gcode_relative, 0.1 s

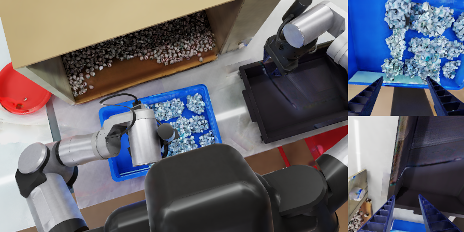R 359 -398 112, 0 1 -100, -97 -23 0, 47. L 222 32 130, 5 -5 -100, 9 -99 6, 84. Camera 134 1 1095, 16 -5 -99, -29 -96 0

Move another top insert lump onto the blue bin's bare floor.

T1 G91 G1 X7.5 Y-22.8 Z-4.5 A0.3 B0.1 C-2.9 S49.2
T2 G91 G1 X-7.5 Y-19.0 Z-4.0 A0.7 B1.9 C1.3 S77.7
